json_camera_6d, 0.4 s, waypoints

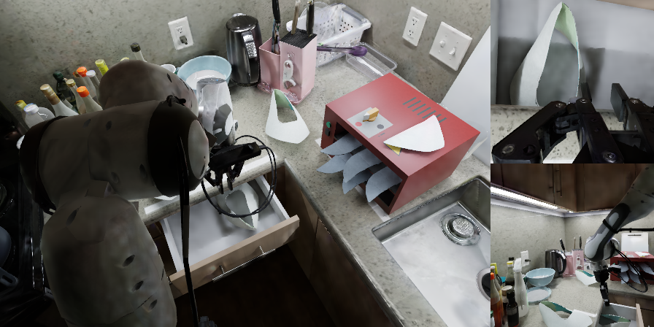R -60 74 991, 7 81 58, -86 34 -37, 27. Camera 862, -10 -61 -79
{"arm": {"position": [-0.060, 0.074, 0.991], "rotation": [0.500, 0.474, -0.725, -0.863, 0.341, -0.373], "gripper": 0.027}}

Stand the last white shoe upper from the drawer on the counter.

{"arm": {"position": [-0.036, 0.101, 0.994], "rotation": [0.718, 0.298, -0.629, -0.678, 0.503, -0.536], "gripper": 0.027}}
